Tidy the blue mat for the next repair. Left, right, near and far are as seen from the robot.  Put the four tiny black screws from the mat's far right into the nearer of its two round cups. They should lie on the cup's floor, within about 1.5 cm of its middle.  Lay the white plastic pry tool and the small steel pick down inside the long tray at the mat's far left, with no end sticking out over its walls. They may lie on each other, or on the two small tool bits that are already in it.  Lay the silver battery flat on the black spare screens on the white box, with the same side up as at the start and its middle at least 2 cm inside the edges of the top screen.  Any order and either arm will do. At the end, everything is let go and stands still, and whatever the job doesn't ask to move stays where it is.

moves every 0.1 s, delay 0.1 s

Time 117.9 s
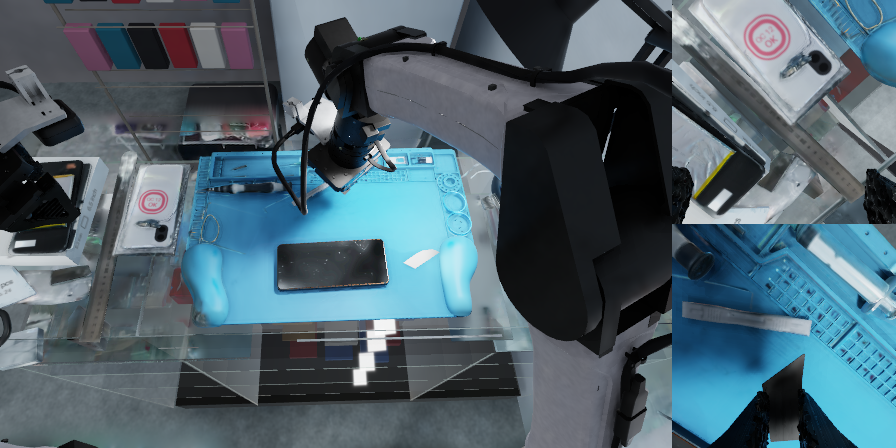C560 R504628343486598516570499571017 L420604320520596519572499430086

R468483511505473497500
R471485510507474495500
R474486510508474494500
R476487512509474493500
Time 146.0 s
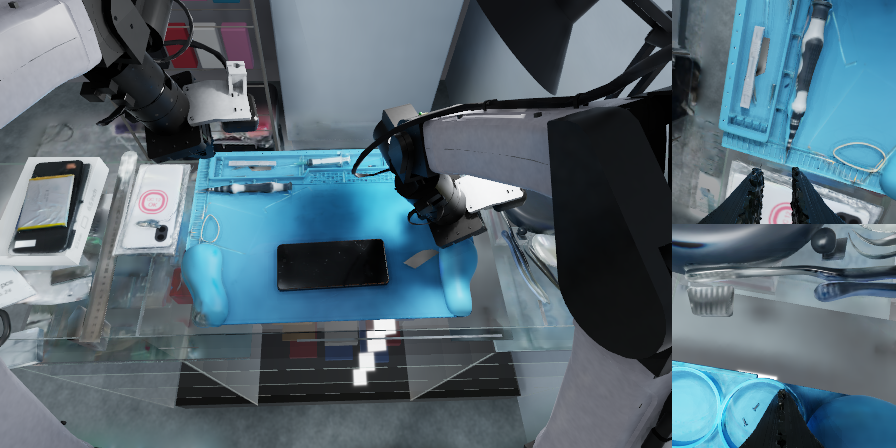C560 R556637327557582511520500402000 L460611343518596522521518404017

R498501499
R498501499
R498501499
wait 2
R499500498
R499500498
R499501497499499500500
R499501497
R499501497
R499500497
R499500497
R499501497
R499501497
R499500497
R500500498
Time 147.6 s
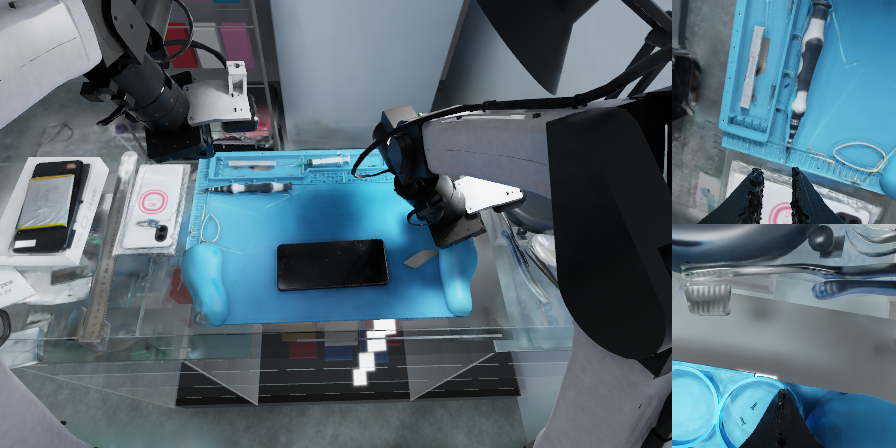C560 R556638327557582511519500402000 L460611343518596522521518404017

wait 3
R500500500
R499500500
R497500501
R496501502500499500500
R496501502
R496501503
R496500504501499500500
R495500505
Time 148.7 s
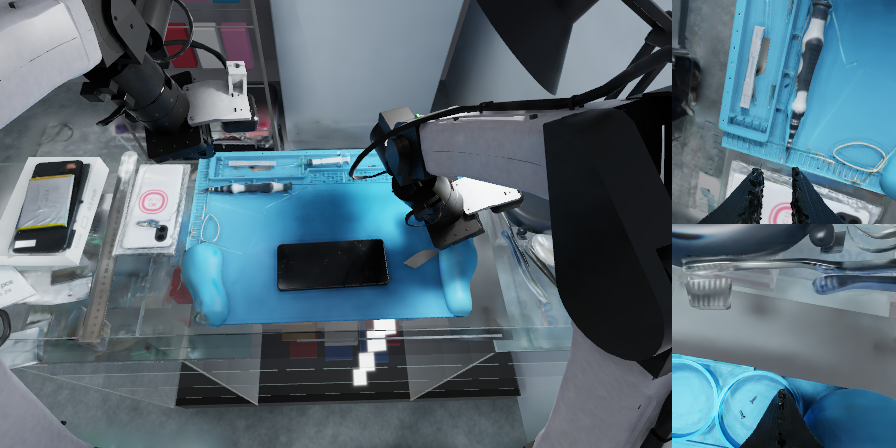C560 R555638326557582511520499402000 L460611343518596522521518404017

R495500505
R495500505
R495498506501499501500
R495497506
R495493506503499502500
R495489506504499502500
R494483506506499503500
R493477506508498504500
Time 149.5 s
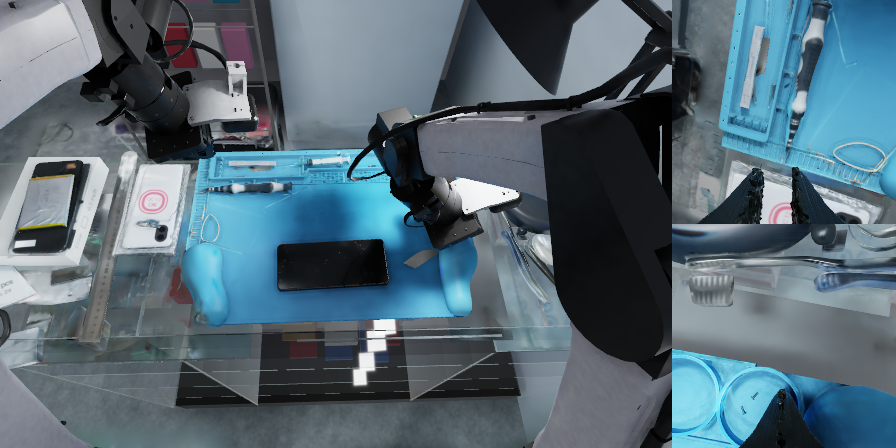C560 R555637326557581512521500402000 L460611343518596522521518404017

R486468504511496505500
R479462503512494506500
R475464500509490504500
R476468497505488502500
